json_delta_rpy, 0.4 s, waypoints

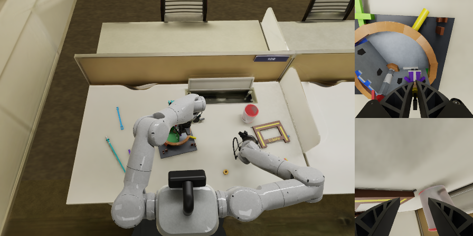R 438 -439 54, 69 -34 -64, 60 76 24, 41. L 434 -5 129, -10 23 -97, -96 -26 4, 12. Camera -106 45 1272, 48 -3 -87, -4 -100 1

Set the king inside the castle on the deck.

{"right": {"position": {"x": -19.0, "y": -96.3, "z": -5.8}, "rotation": {"roll": -5.4, "pitch": 8.0, "yaw": -29.6}, "grip": 0.47}, "left": {"position": {"x": 1.3, "y": -2.3, "z": 2.8}, "rotation": {"roll": -0.3, "pitch": -0.5, "yaw": -0.3}, "grip": 0.00}}
